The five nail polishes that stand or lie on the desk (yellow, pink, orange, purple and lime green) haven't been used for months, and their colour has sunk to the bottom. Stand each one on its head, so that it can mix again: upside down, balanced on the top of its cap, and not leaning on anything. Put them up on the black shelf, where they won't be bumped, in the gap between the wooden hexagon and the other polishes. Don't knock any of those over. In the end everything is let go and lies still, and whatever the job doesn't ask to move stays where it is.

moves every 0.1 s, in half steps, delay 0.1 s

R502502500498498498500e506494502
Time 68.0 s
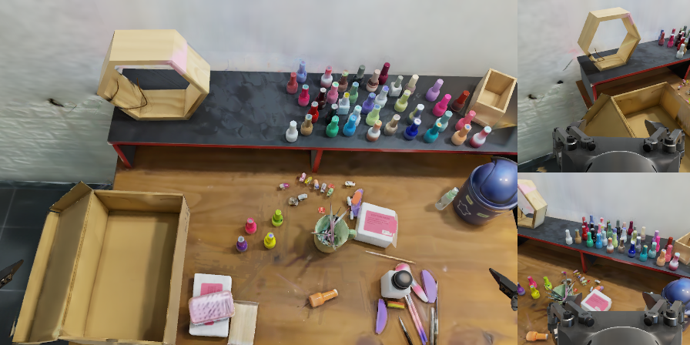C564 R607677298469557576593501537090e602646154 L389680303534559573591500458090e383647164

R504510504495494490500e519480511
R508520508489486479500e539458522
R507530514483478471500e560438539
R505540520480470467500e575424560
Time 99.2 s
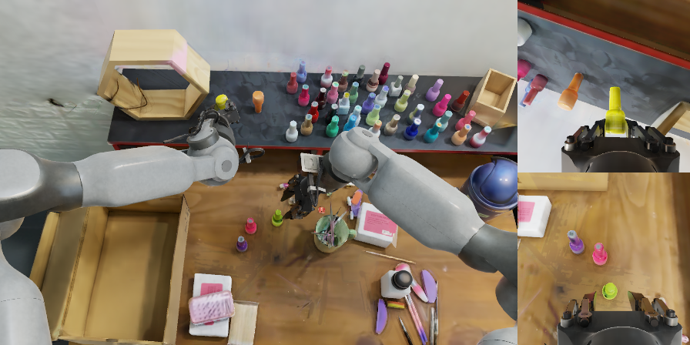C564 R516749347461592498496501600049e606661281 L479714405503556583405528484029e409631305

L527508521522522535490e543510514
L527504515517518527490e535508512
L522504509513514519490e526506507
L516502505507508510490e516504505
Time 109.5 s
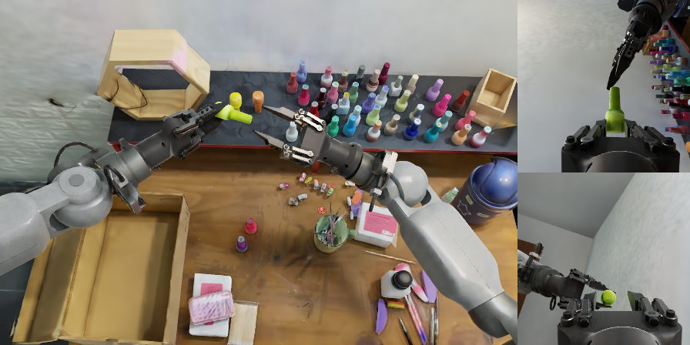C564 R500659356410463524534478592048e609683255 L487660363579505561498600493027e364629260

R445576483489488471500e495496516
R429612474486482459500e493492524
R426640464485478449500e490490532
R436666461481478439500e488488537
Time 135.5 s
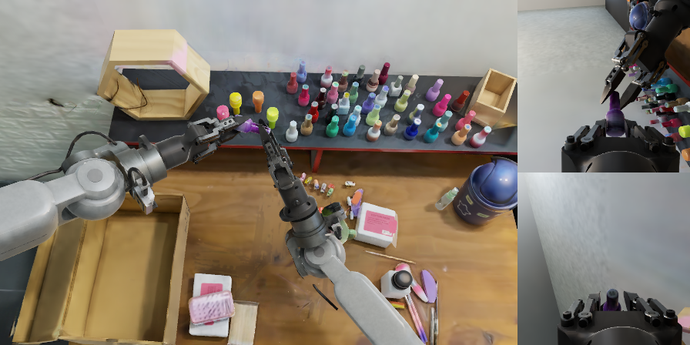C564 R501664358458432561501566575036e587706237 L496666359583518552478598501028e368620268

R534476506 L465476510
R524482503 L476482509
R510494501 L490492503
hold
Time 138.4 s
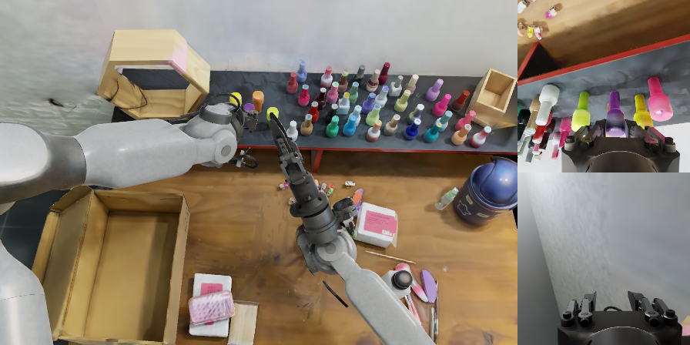C564 R506661359458432561501566575049e590705236 L496717400524571566406500535028e416616307

L502522498
L502518498
L502510500
L500506500
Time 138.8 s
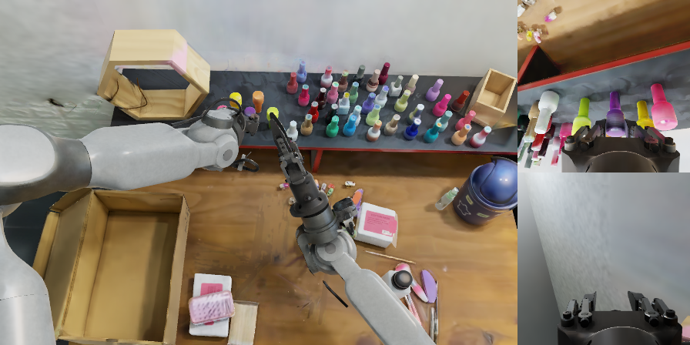C564 R506661359458432561501566575049e590705236 L496720400525571566406500535028e417618307

L500506498498500502515
L498506498498500502515
L498504496498500502513
hold
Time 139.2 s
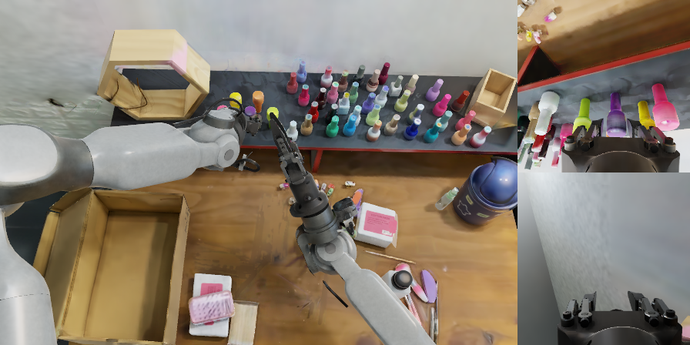C564 R506661359458432561501566575049e590705236 L497720400524571566406499535038e418618308

Le494508500
Le494508500
hold
L496494494
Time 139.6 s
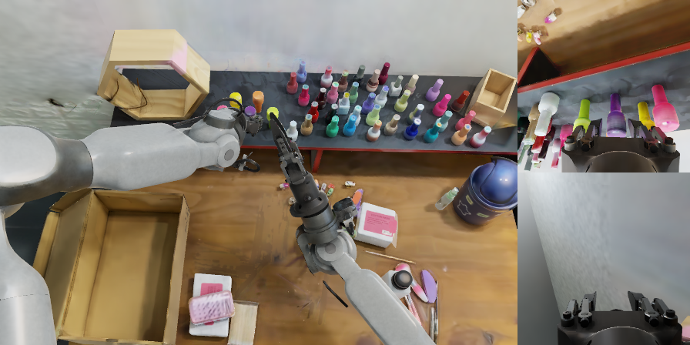C564 R506661359458432561501566575049e590705236 L497721400524572565406499535041e417619307

L495486488
L489468473
L486454461
L488440457500500498509
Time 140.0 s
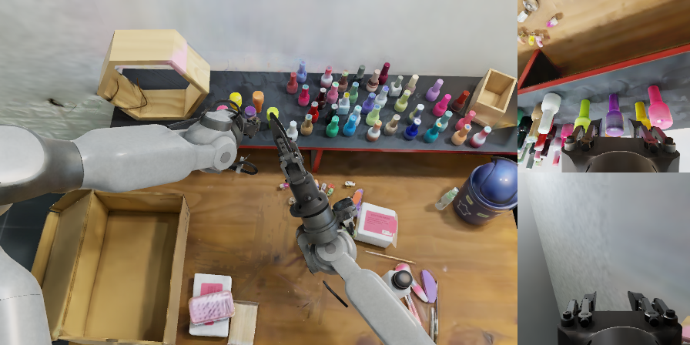C564 R506661359458432561501566575049e590705236 L495717396523572565406499535041e414616306

L492430458500502498509
L496426470502502500506
L497430478
L501460488
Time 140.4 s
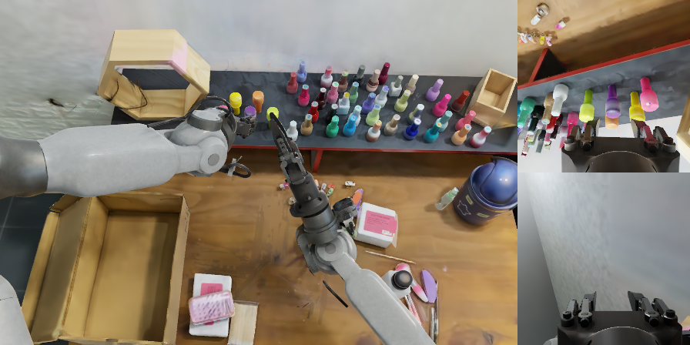C564 R506661359458432561501566575049e590705236 L492706390524572566406499535050e407608302

L502484496
hold
hold
hold
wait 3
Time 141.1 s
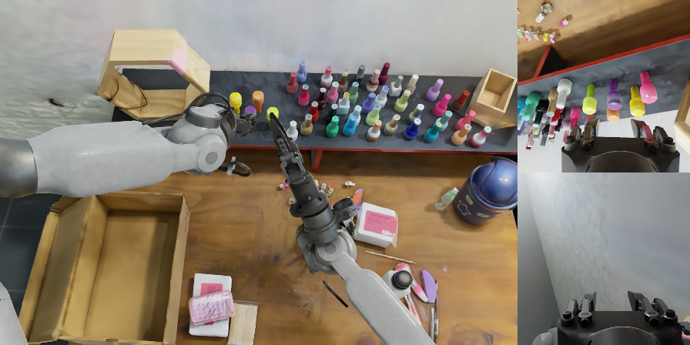C564 R506661359458432561501566575049e590705236 L492701388524571566406499535050e406606300

hold
hold
hold
hold
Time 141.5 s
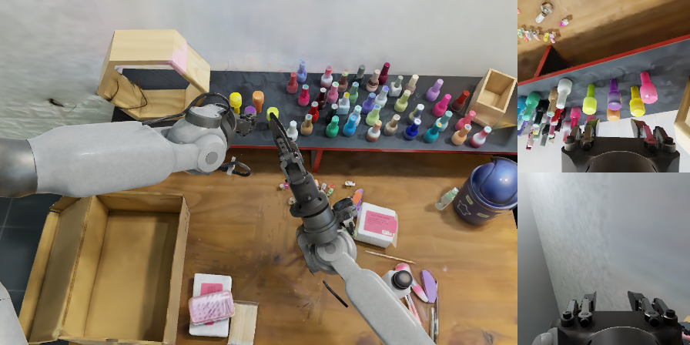C564 R506661359458432561501566575049e590705236 L492701388524571566406499535050e406606300

hold
hold
hold
hold
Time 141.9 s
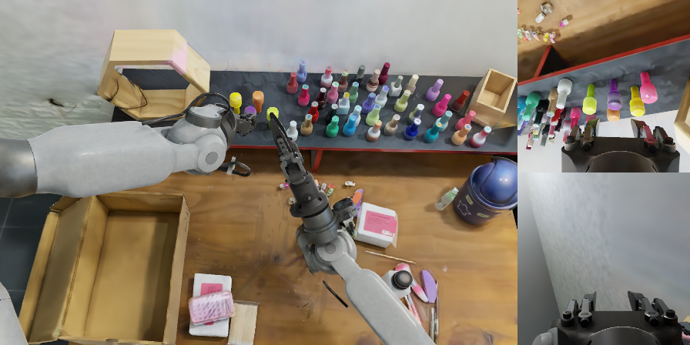C564 R506661359458432561501566575049e590705236 L492701388524571566406499535050e406606300

done
